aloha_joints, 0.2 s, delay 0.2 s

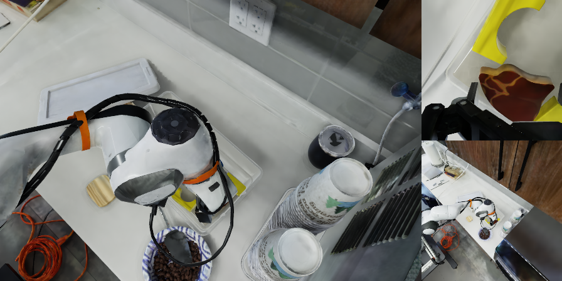R joints -24 67 -9 -43 3 119 31, 732 -407 14, 8 -15 -99, 86 52 -1, 88. Camera 577 -527 707, 35 29 -89, 63 -78 0
[-0.411, 1.177, -0.165, -0.756, 0.046, 2.080, 0.543, 0.99]

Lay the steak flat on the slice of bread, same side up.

[-0.408, 1.176, -0.161, -0.775, 0.047, 2.097, 0.546, 1.00]
